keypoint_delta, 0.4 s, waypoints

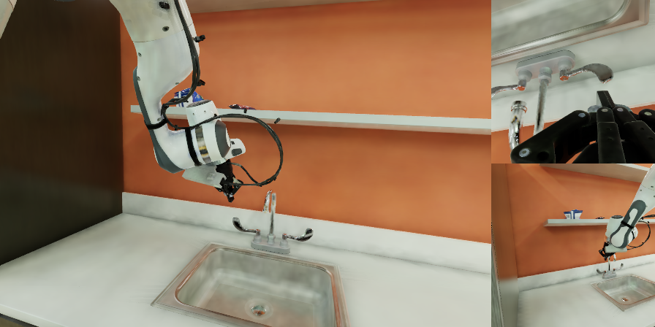R -38 241 796, 26 86 43, -85 -1 53, 0. Camera 454, 1 15 99, 100 -5 0

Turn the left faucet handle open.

R504498513505499497497500502
